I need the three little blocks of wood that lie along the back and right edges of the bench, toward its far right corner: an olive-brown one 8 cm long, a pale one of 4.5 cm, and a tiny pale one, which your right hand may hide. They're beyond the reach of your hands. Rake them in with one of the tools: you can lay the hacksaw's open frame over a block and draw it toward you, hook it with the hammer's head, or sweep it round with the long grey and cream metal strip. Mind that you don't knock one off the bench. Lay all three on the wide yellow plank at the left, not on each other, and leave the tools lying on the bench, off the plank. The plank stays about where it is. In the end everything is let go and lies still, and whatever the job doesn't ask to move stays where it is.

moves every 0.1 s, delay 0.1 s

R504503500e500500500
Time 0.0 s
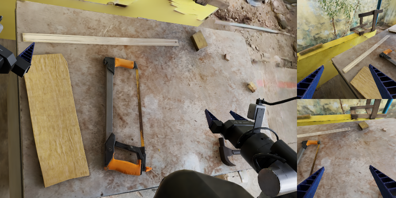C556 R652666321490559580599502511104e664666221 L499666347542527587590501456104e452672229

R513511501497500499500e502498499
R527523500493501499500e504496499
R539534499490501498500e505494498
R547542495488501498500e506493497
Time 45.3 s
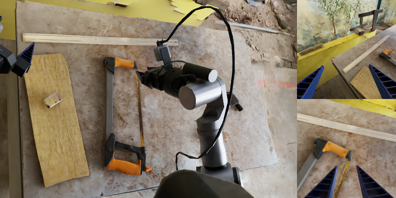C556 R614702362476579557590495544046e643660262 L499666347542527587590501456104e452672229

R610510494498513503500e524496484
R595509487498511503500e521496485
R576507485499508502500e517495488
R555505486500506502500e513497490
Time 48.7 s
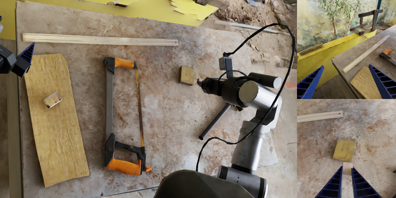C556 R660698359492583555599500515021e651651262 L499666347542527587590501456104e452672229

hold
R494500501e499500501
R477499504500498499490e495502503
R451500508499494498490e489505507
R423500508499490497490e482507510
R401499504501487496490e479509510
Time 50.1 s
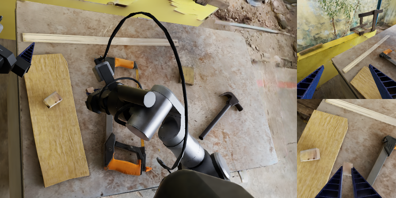C556 R549702323466583544577498564021e627660269 L499666347542527587590501456104e452672229

R455503441499488501490e484504502
R474501464499492501490e490502501
R490500486500497500490e496500501
R498500497
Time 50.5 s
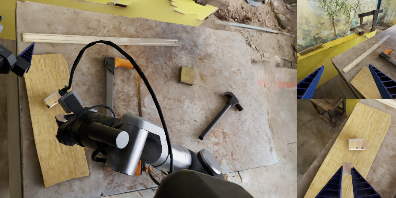C556 R537703306460583538570500572021e622662270 L499666347542527587590501456104e452672229

hold
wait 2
R499510500
R499520500
R501524499
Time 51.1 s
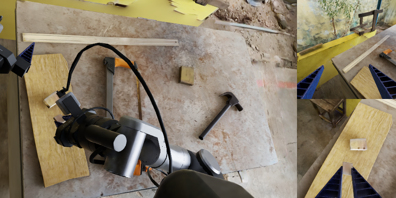C556 R536706306460583539569500572021e622663269 L499666347542527587590501456104e452672229

R502520500
R502511500500500500522e505498500
R502505500500500500522e504496502
R501500501500500500518
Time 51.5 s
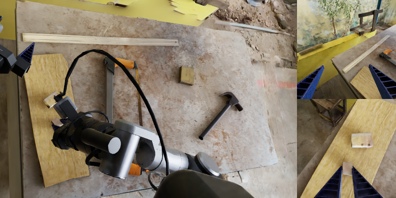C556 R536711306460583539569500572038e623664268 L499666347542527587590501456104e452672229

hold
hold
hold
hold
R501490501500500500540
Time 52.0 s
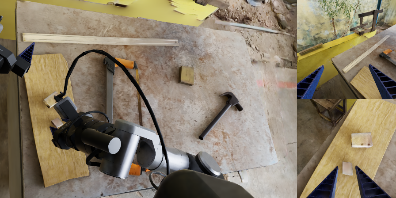C556 R536711306460583539569500572041e624663269 L499666347542527587590501456104e452672229

R501480501500500500540
R500468501501500500535
R499462501500500500515
R497474500500500501505e498482512
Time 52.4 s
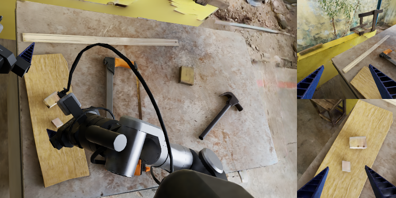C556 R537700306461584538569500572088e623660271 L499666347542527587590501456104e452672229

R498491501e502489506
hold
hold
hold
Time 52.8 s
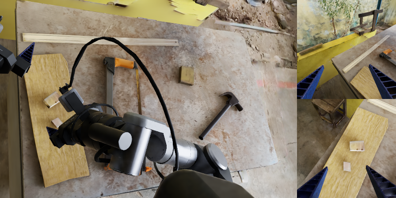C556 R536698306460583538570500572088e624656273 L499666347542527587590501456104e452672229

hold
R504500507500501500500e502500500
R513500527501506502500e508500498
R530500556501513504500e515502495
R553502579501519505500e522503492
R579504593502524505500e527503489
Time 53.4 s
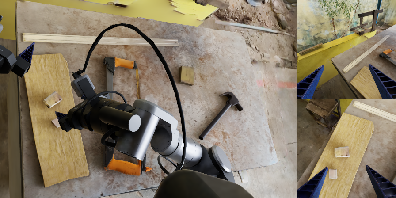C556 R547697326462580546579503561088e629656271 L499666347542527587590501456104e452672229

R607507596503527504500e531502486
R632511589504529503500e533501484
R651514573504530502500e533501482
R594510536502518501500e519501488
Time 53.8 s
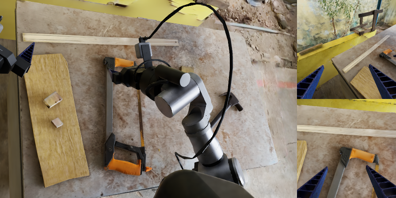C556 R596700363479575562596504527088e641657266 L499666347542527587590501456104e452672229

R595511522502517500500e518500488
R617511520504519499500e521499486
R644516510502524497500e524497483
R605512499501517497500e516498487
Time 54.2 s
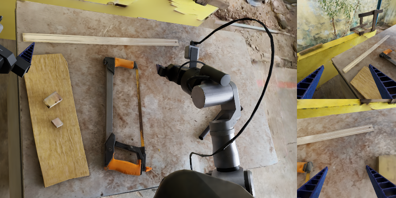C556 R641704371498573569600501502088e649656261 L499666347542527587590501456104e452672229

R562507495501510498500e509499492
R525504497500504500500e504500496
R505502499
hold
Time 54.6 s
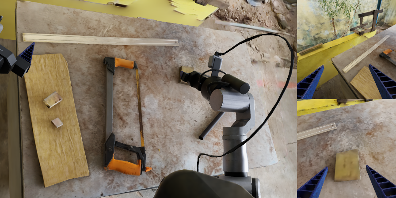C556 R657706370505573569600500493088e652656259 L499666347542527587590501456104e452672229

hold
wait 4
R500510504
R500519509
R500523507
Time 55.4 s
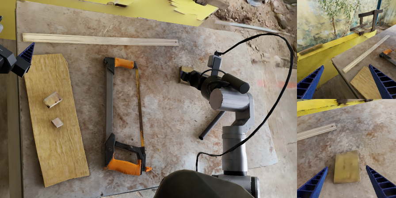C556 R657709372504572569600500493088e651656260 L499666347542527587590501456104e452672229

R500520505
R501511502500499499460
R500504500500499500460
R501501500500500500460
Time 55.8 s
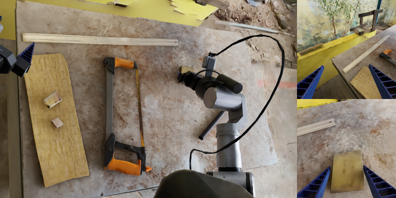C556 R657714374504572569600500494065e648656262 L499666347542527587590501456104e452672229

R502501499500501500460
R502501499500501500460
R501501499500500499460
R501488499
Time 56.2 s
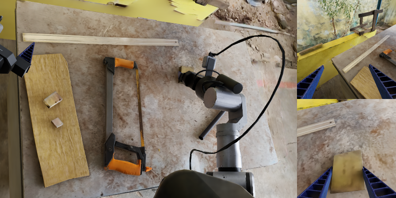C556 R657714374504572569600500494065e649656262 L499666347542527587590501456104e452672229

R501474499
R501457502
R499449503
R499465504
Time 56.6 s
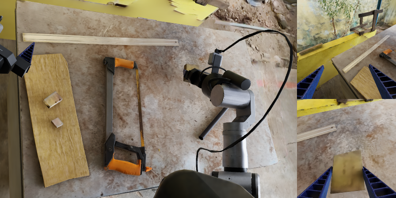C556 R658701373505573568600499494065e651653261 L499666347542527587590501456104e452672229

R499486503
hold
hold
R481502504500497501490e495501503
R430507510499488501490e482505511
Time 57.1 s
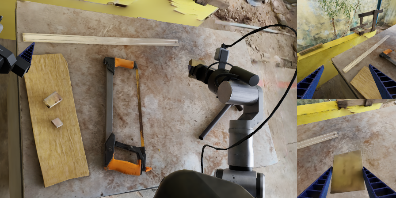C556 R656698373504572569600500495065e649652263 L499666347542527587590501456104e452672229

R361511512499477502490e464509521
R396505508500482501490e473506515
R375504495501478500490e467506515
R327505475501469500490e451506519
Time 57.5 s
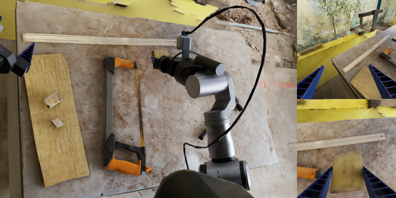C556 R613702376486573567598501520065e638654269 L499666347542527587590501456104e452672229

R355501476501474501490e459505515
R376497461501476500490e462501511
R362501439501472498490e454500510
R385497448501476500490e463500507
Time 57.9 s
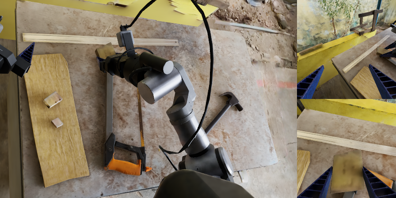C556 R546703357458573555581502559065e623655273 L499666347542527587590501456104e452672229

R429498458502484499490e475499504
R450500466501489499490e481499502
R459498472501490500490e486500501
R494499497
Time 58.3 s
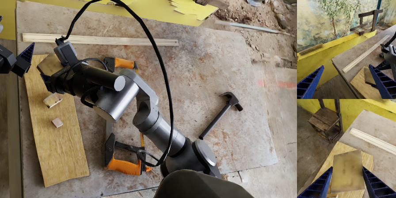C556 R525702343450572548569500572065e613655275 L499666347542527587590501456104e452672229

R501500501
hold
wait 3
R500505500
R500511500
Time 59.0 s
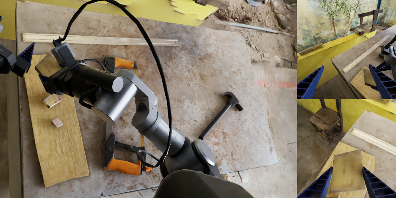C556 R525702343450572548569499572065e612655275 L499666347542527587590501456104e452672229

R500514499
R499512499e502496502
R499507499e503492504
R502506501
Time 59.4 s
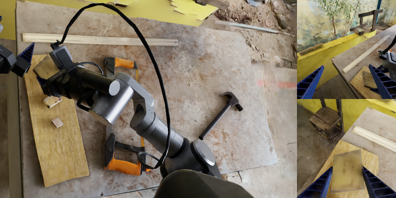C556 R525707343450572548569500572065e613656275 L499666347542527587590501456104e452672229

R501506500
R500507500
R500507499
R499507499e502494503
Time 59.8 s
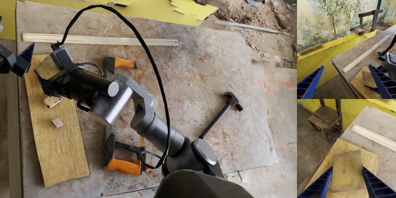C556 R525709343450572548569499572065e613655275 L499666347542527587590501456104e452672229

R499506499e502492504
R502503501
R502502500
R502502500
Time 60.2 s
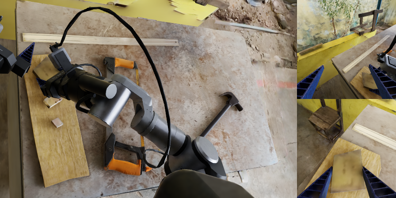C556 R524710343450572548569499573065e614653276 L499666347542527587590501456104e452672229

R502502500
R502502500
R502502500
R502502500
R501502500
R501502500499501500522
R501502500499501500522
R500501499500500500519
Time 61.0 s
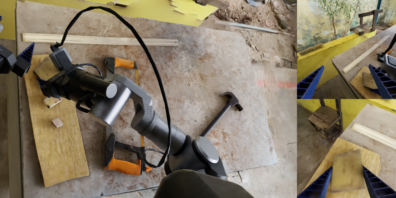C556 R525710343451573548570500572083e614653276 L499666347542527587590501456104e452672229

R498499499
R498499499
hold
hold
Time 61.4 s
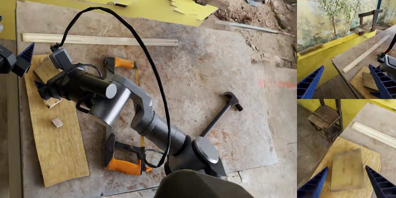C556 R525710343450572548569500572086e614652276 L499666347542527587590501456104e452672229

R500485500
R500472499
R505455496501500500517
R510448491500500500517
R513447488501500501510
